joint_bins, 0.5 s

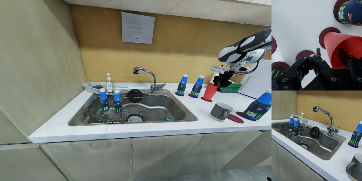R joints -31 39 -4 -71 5 115 69, 646 -408 141, 9 -1 -100, 96 -25 9, 44. Camera 122 382 379, 89 -13 -43, -12 -99 5

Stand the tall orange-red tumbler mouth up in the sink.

129 128 127 128 129 128 128 131
